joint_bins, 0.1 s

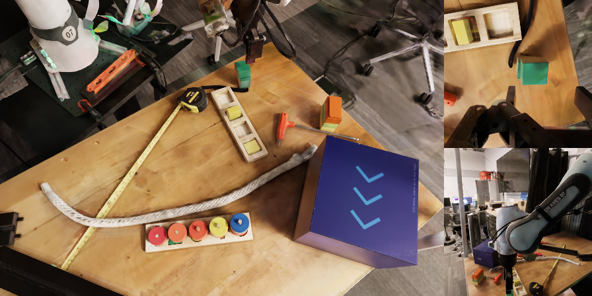R joints -28 8 53 -132 -4 137 -29, 472 228 109, -1 5 -100, -83 56 4, 63. Camera 765 -190 602, -30 34 -89, 75 66 0

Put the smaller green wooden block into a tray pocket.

129 130 127 128 124 130 131 198
